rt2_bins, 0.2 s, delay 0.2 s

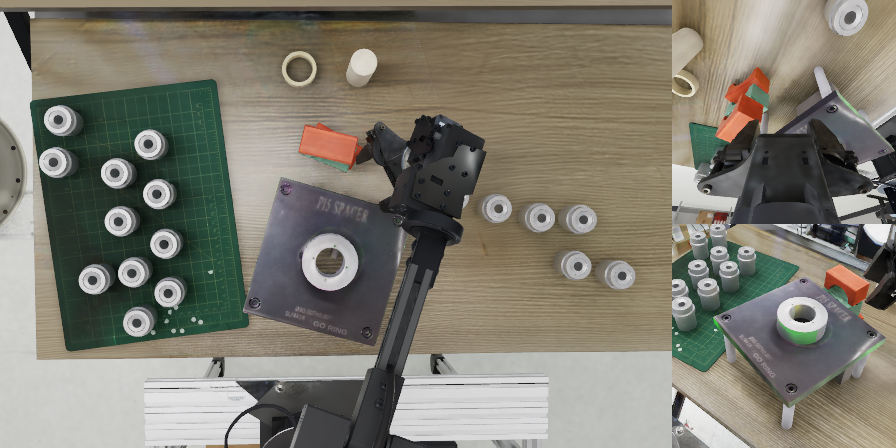R 323 -80 121, -15 28 -95, -90 -44 1, 44. Camera 311 2 866, -5 -5 -100, -1 -100 5

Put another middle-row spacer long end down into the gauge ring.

0 122 107 126 133 129 133 35
